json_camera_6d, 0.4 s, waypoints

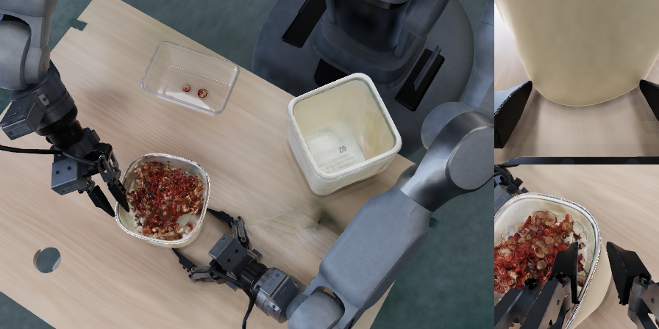R -210 72 1001, 40 77 50, -91 29 29, 27. L -102 117 1112, -74 -47 48, 63 -74 25, 94. Camera 1103, 0 -31 -95
{"right": {"position": [-0.210, 0.072, 1.001], "rotation": [-0.071, 0.572, -0.817, -0.912, 0.295, 0.286], "gripper": 0.027}, "left": {"position": [-0.102, 0.117, 1.112], "rotation": [-0.241, -0.485, -0.841, 0.629, -0.738, 0.246], "gripper": 0.094}}

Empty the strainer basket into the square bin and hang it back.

{"right": {"position": [-0.209, 0.073, 1.001], "rotation": [-0.070, 0.570, -0.819, -0.912, 0.295, 0.284], "gripper": 0.000}, "left": {"position": [-0.102, 0.118, 1.112], "rotation": [-0.240, -0.485, -0.841, 0.629, -0.737, 0.246], "gripper": 0.092}}
